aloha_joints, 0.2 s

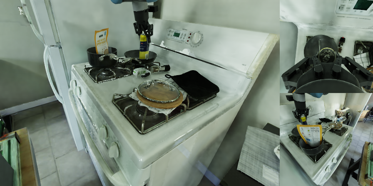R joints -167 -50 67 -121 -92 8, 759 306 174, 26 2 -97, 8 -100 1, 54. Camera 248 -356 330, 51 68 -53, 82 -58 4
[-2.910, -0.874, 1.161, -2.116, -1.611, 0.142, 0.63]

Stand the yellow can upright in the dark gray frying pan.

[-2.911, -0.871, 1.169, -2.128, -1.611, 0.142, 0.16]
